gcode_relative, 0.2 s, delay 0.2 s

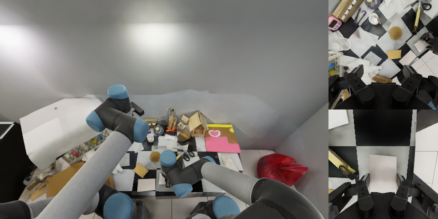R 183 18 40, 0 0 -100, -100 0 0, 56. L 327 219 301, -3 0 -100, -68 -73 3, 85. Camera -102 21 962, 68 2 -74, 2 -100 -1

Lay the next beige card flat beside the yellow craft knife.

T1 G91 G1 X0.8 Y0.2 Z-7.1 A0.0 B0.0 C0.0 S45.1
